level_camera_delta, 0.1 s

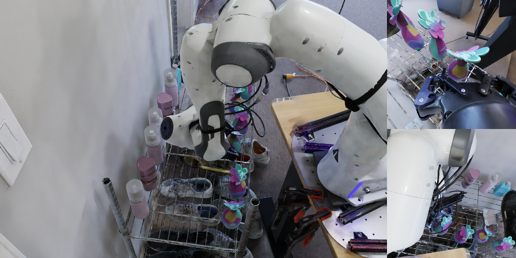R 137 1030 770, 64 70 32, 48 -4 -88, 87. Camera 856, 0 77 64, 100 1 0

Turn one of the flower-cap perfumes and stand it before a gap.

R498506506503501503500
